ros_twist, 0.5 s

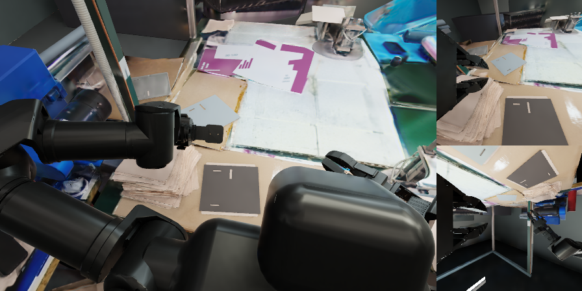R 404 -124 223, 57 82 0, 1 -1 100, 29. L 449 311 183, 65 7 -76, -75 -8 -65, 23. Camera -64 100 802, 61 13 -78, 21 -98 0

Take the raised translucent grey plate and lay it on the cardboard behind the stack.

right_twist: {linear: {x: 0.000, y: 0.000, z: 0.000}, angular: {x: 0.00, y: 0.00, z: 0.00}}
right_gripper: {position: 0.030}
left_twist: {linear: {x: -0.018, y: 0.002, z: 0.010}, angular: {x: 0.00, y: 0.00, z: 0.00}}
left_gripper: {position: 0.024}
